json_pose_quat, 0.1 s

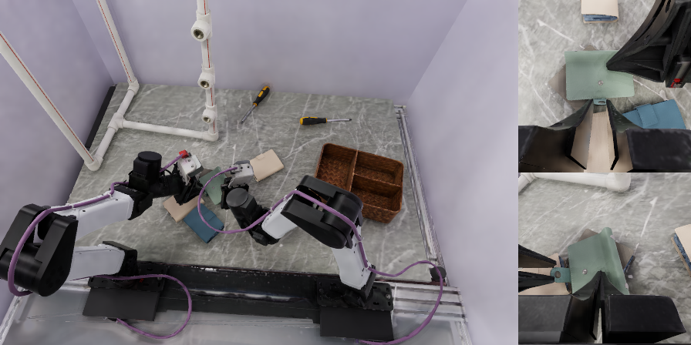R 281 80 57, 84 48 -26, 42 -87 -26, 0. L 260 146 77, 50 -72 -49, -83 -56 -1, 18. Camera -180 -46 910, 52 2 -85, 7 -100 2
{"right": {"position": [0.281, 0.080, 0.057], "rotation": [0.236, -0.787, -0.099, -0.561], "gripper": 0.000}, "left": {"position": [0.260, 0.146, 0.077], "rotation": [0.234, 0.761, -0.404, 0.450], "gripper": 0.018}}

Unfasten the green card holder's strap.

{"right": {"position": [0.280, 0.076, 0.050], "rotation": [0.225, -0.794, -0.106, -0.555]}, "left": {"position": [0.261, 0.148, 0.076], "rotation": [0.228, 0.762, -0.404, 0.451], "gripper": 0.017}}
